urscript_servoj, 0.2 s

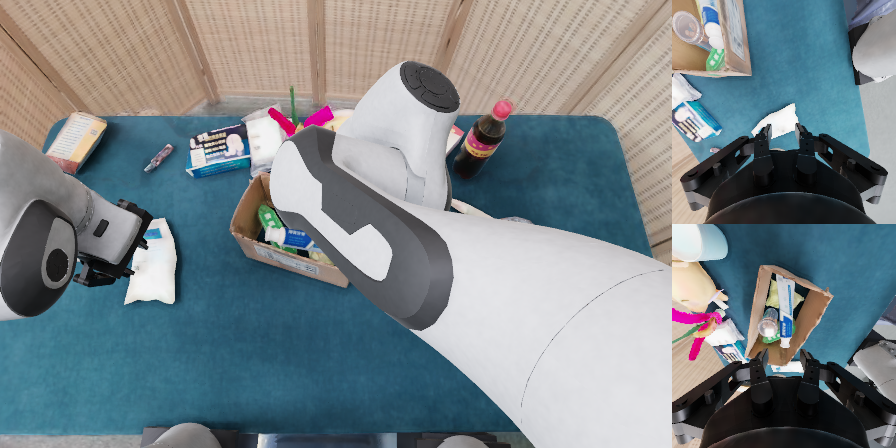R joints 2 -6 27 -139 37 138 44, 422 41 237, -2 40 -92, -100 -5 -1, 50. L joints 4 -31 10 -162 7 132 70, 330 328 216, 0 -1 -100, -96 29 -1, 38. Camera 157 -7 858, 36 1 -93, 4 -100 1
servoj([0.0301, -0.1080, 0.4674, -2.4234, 0.6411, 2.4094, 0.7627]) # right
rq_move(106) # right
servoj([0.0666, -0.5437, 0.1800, -2.8349, 0.1150, 2.2969, 1.2234]) # left
rq_move(141) # left

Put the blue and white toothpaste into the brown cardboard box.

servoj([0.0162, -0.1465, 0.4837, -2.4097, 0.5086, 2.3561, 0.8821]) # right
rq_move(105) # right
